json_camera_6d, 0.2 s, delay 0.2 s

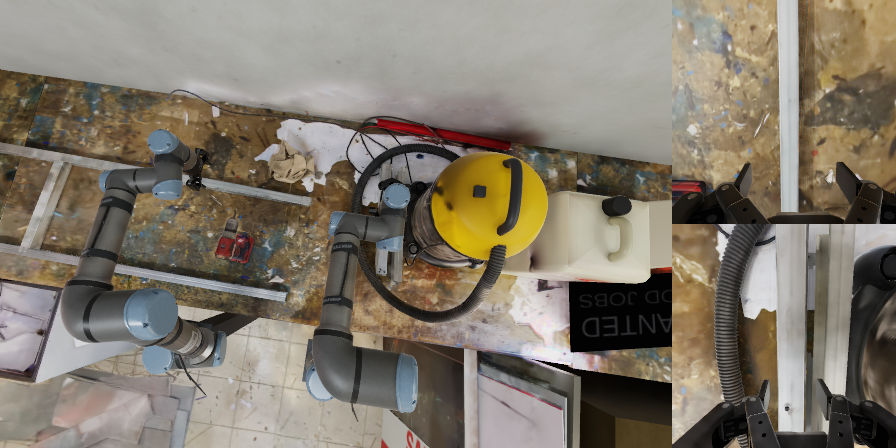R 193 -29 1176, 6 17 98, 100 6 -7, 54. L -504 -187 1181, 0 16 99, 19 -97 16, 88. Camera 1311, 0 -16 -99
{"right": {"position": [0.193, -0.029, 1.176], "rotation": [0.067, -0.984, 0.166, 0.996, 0.057, -0.069], "gripper": 0.054}, "left": {"position": [-0.504, -0.187, 1.181], "rotation": [-0.982, -0.186, 0.026, 0.188, -0.969, 0.159], "gripper": 0.088}}

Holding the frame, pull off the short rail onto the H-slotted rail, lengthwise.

{"right": {"position": [0.170, -0.031, 1.106], "rotation": [0.067, -0.985, 0.158, 0.996, 0.057, -0.069], "gripper": 0.088}, "left": {"position": [-0.504, -0.187, 1.181], "rotation": [-0.982, -0.186, 0.026, 0.188, -0.969, 0.160], "gripper": 0.087}}
